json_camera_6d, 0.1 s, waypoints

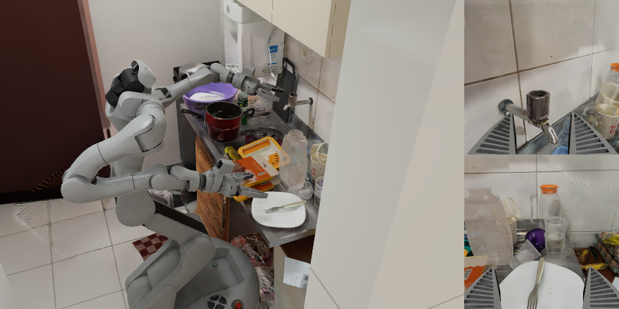R 100 120 1684, 86 10 50, 38 53 -76, 119. L 229 -292 2131, 92 36 -16, -35 57 -74, 74. Camera 1234, 0 -83 -56
{"right": {"position": [0.100, 0.120, 1.684], "rotation": [0.341, -0.839, -0.424, 0.375, 0.535, -0.757], "gripper": 0.119}, "left": {"position": [0.229, -0.292, 2.131], "rotation": [0.173, -0.737, -0.653, -0.354, 0.572, -0.740], "gripper": 0.074}}

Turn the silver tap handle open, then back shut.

{"right": {"position": [0.100, 0.120, 1.684], "rotation": [0.341, -0.839, -0.424, 0.375, 0.535, -0.757], "gripper": 0.119}, "left": {"position": [0.234, -0.294, 2.132], "rotation": [0.175, -0.732, -0.659, -0.362, 0.575, -0.734], "gripper": 0.075}}
